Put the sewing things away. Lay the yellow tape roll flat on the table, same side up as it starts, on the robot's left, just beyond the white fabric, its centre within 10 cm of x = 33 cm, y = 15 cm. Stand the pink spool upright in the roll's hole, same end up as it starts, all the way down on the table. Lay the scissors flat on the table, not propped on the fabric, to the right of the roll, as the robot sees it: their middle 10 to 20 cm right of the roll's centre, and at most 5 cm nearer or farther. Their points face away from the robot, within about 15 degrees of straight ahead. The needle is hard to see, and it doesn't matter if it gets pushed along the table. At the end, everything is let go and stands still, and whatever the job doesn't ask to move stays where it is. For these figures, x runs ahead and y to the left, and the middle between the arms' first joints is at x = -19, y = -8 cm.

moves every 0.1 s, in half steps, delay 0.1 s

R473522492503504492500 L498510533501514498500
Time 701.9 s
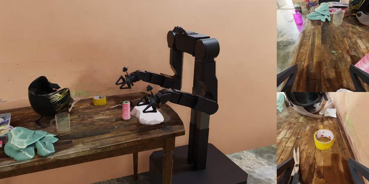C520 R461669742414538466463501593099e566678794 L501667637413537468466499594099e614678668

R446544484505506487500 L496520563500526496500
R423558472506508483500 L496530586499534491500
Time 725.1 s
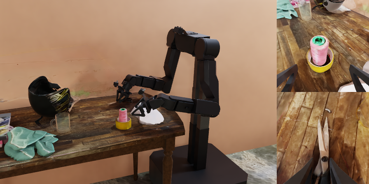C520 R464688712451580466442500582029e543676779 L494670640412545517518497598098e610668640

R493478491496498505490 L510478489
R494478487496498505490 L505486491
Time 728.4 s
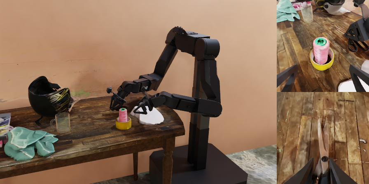C520 R455685674443579476460500592029e517659752 L495668638412544516517499598098e611668639

hold
R499516502
R499532502
R504546501
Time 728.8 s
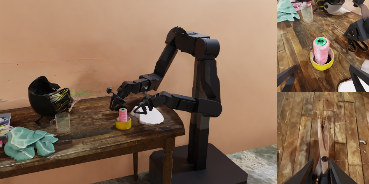C520 R454686674442577475460499592029e517659752 L495668638412544516517499598098e611668639

R508552503
R509550505e497500508
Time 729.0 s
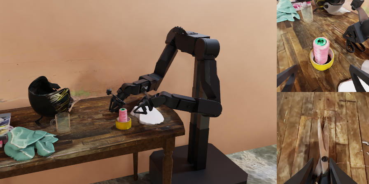C520 R454690673442577475459499591029e518659752 L495668638412544516517499598098e611668639

R507542509e492496510
R498526510506498502490
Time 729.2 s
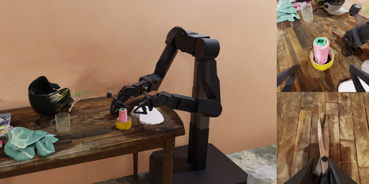C520 R457694672444579474460501591029e518660752 L495668638412544516517499598098e611668639

R490518515
R493518514
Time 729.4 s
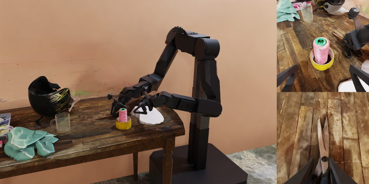C520 R456695672444579475460501592029e518660752 L495668638412544516517499598098e611668639

R493518512
R496516511503502499531e488496510
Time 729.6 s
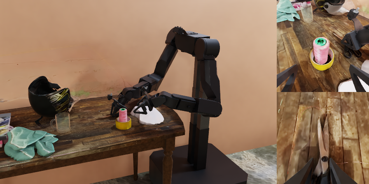C520 R456696672443578475460500591029e518659752 L495668638412544516517499598098e611668639

R497512514503502499531e488494510
R493508514506498502527
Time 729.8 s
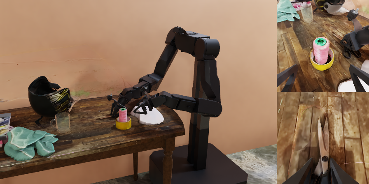C520 R457697671444579474459501591052e517659752 L495668638412544516517499598098e611668639

R490508520504502501508
R491508518
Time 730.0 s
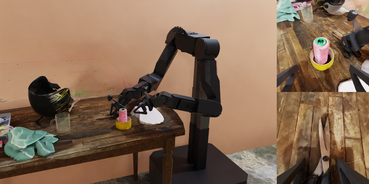C520 R457697672444578474460501591058e517659752 L495668638412544516517499598098e611668639

R492508516
R493508512
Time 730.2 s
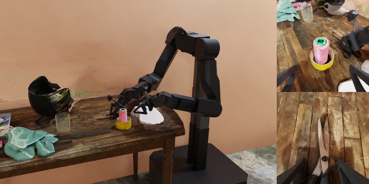C520 R456697672443578475460501591059e517659752 L495668638412544516517499598098e611668639

R497478514
R504448512
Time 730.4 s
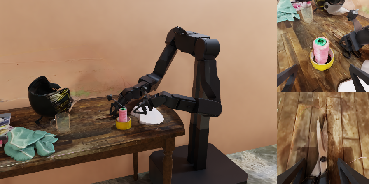C520 R456697674445580477461500592059e516658753 L495668638412544516517499598098e611668639

R512418507
R527394491492496505500
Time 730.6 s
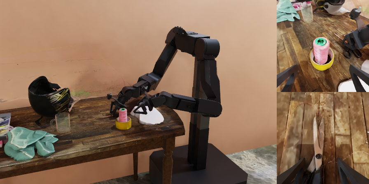C520 R457693678446582481463497593059e515658755 L495668638412544516517499598098e611668639

R535398481489492507500
R533418487491494507500e481486512
